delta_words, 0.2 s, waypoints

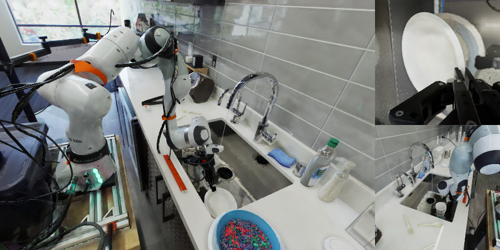R 163 735 567, 26 80 -54, -35 60 72, 7. Camera 774, 3 55 83, 100 -5 0

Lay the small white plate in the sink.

R left 5 down 14 away 3 tipaway 2 cw 1 close 7
